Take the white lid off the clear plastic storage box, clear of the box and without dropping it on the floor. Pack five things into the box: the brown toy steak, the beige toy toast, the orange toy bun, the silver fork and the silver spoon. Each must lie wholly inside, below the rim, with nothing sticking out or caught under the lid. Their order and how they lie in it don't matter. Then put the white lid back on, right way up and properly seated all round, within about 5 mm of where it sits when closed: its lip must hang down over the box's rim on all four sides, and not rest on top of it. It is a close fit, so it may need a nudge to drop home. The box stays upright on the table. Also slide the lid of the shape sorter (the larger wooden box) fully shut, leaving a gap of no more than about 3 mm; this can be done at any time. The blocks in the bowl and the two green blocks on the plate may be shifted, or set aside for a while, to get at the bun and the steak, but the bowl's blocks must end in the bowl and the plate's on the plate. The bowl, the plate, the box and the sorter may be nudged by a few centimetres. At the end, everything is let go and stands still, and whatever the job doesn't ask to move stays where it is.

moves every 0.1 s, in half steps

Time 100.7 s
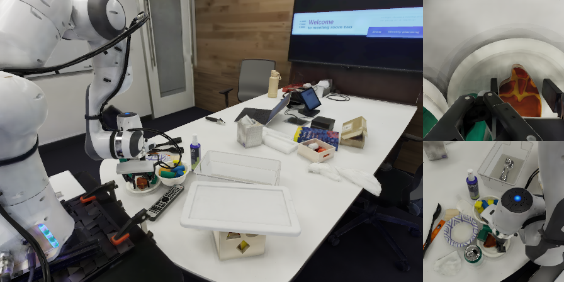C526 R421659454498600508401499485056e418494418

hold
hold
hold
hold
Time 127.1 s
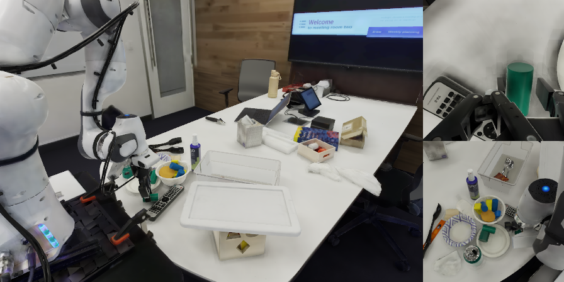C526 R434656433507600501485500599043e417488415

hold
hold
hold
hold
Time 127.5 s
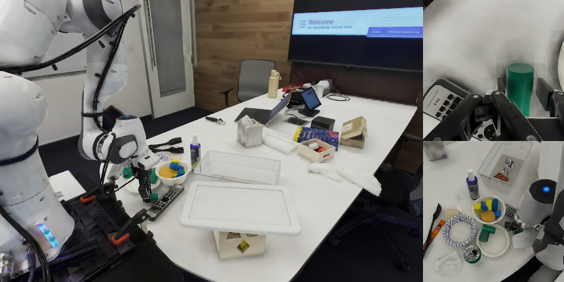C526 R434657433507600502486499599043e417489415

hold
hold
hold
hold
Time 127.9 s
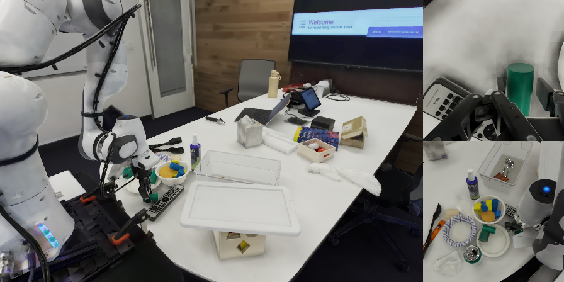C526 R434657433507600502485499599043e417489415

hold
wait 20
R498472500
R500446500
R498404500500502502522
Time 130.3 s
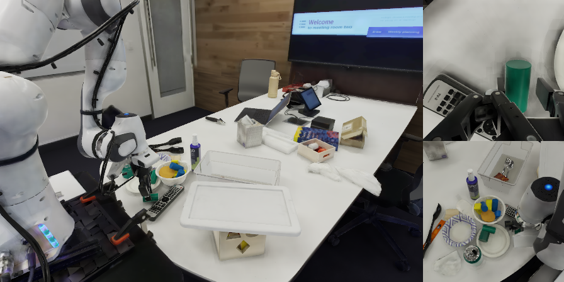C526 R434653433507600503486498599044e417485413

R498370498498504502522
R508378521498506504519
R516400544497506506510
R518430560497506506500
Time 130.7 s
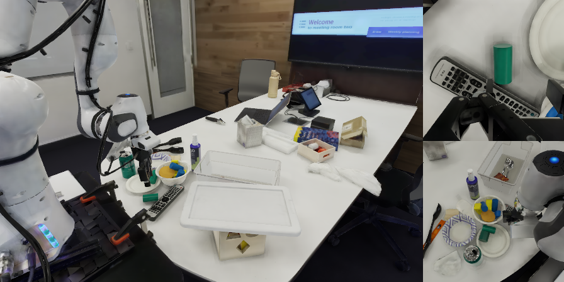C526 R436639436505600503488498599065e414472403

R527462571498506504500
R532488582496506504500
R535504592496508504500
R528512575496506504500
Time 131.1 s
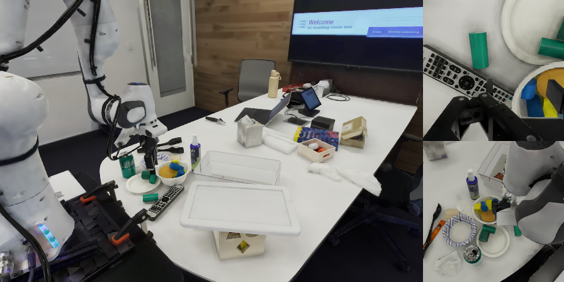C526 R439632447503600503491497600065e413469400

R530518576496506502500
R529524571496506502500
R531526570496508502500
R529526565496508502500
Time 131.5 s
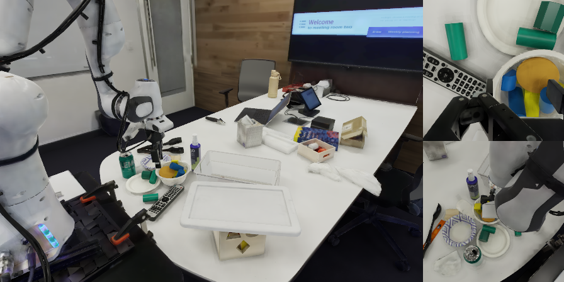C526 R443631458501600503493497600065e414471402

R526526557496508502500
R520526540496506502500
R515532532496506502500
R514536524496506502500
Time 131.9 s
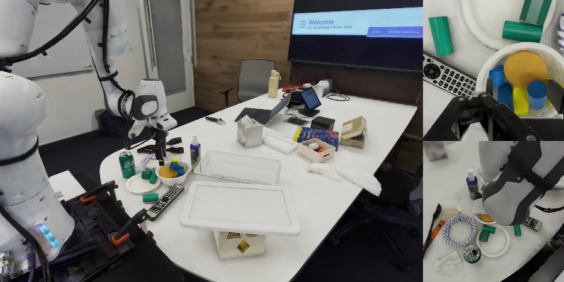C526 R445631463501600503494497600065e415473404

R512538521496506502500
R510540521496504502500
R508540523496504502500
R508538523
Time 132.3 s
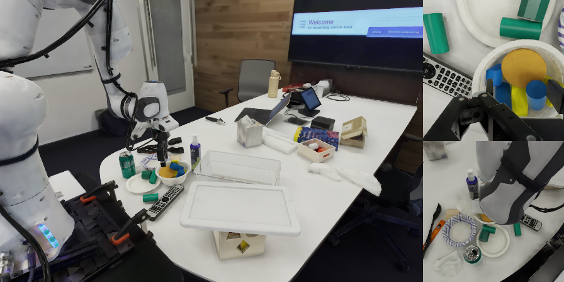C526 R446634464501600502495498600065e415476406

R506536523
R504532521
R502528516
R503524512
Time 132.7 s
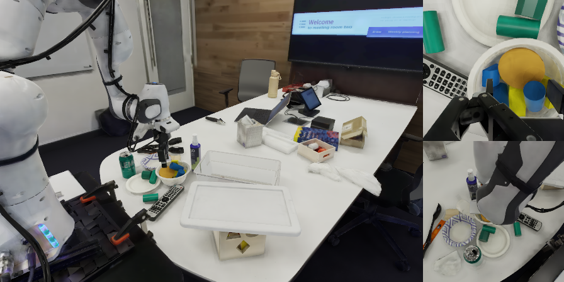C526 R447636466501600502495498600065e416478408

R501520512498506502500
R501520510498506502500
R501518510
R501514506
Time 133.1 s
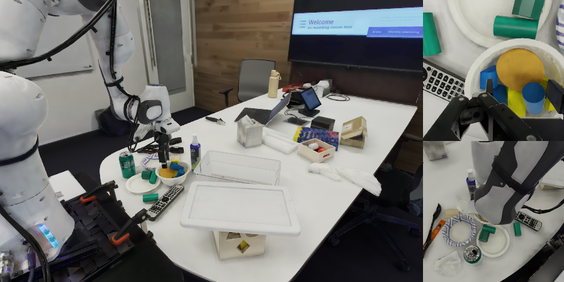C526 R447638466500600502496498600065e416479409

R502508504
hold
hold
R500496498
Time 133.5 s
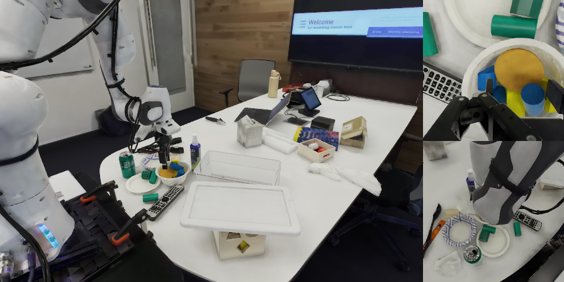C526 R447639467500600501497499600065e417481410

R500496498
R498496498
R498496498
R498496498
R498496498
R498496498
R498496498
R498496498
R500496498
R500496498
R500496498
R498496496
R498498496
R498498496
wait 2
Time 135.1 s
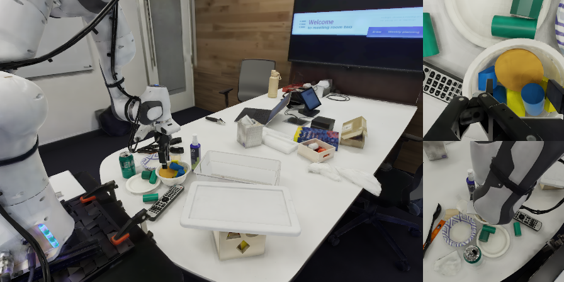C526 R447639467500600501497499600065e417480409

hold
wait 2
R500514500500484500500
R502528500500468500500
R502544500500464500500
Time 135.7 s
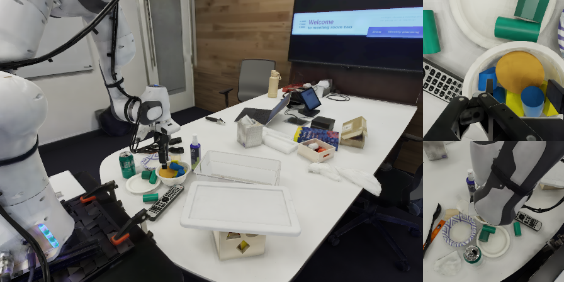C526 R446639466499600501490499599065e417480409

R506558503500468498500
R510554505502478498500
R511556513502486496500
R512552519504490496500
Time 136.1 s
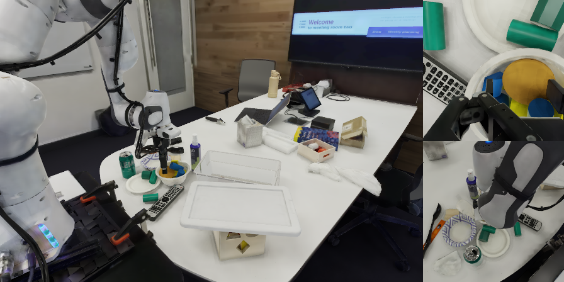C526 R446644464499600499480501598065e419483411

R512546521504492496500
R512544521504494496500
R514542520504496496500
R514540520506496497500
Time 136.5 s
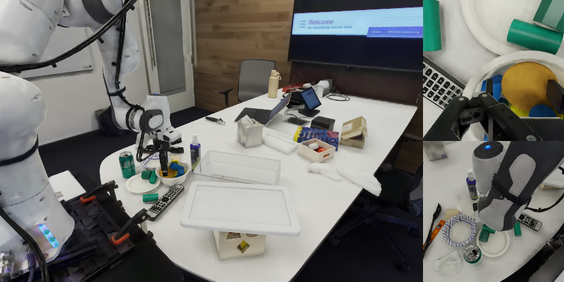C526 R446647465499600499479501598065e419486412

R514534520506496499500
R512530517506496499500
R512526517504496498500
R512524517504496496500
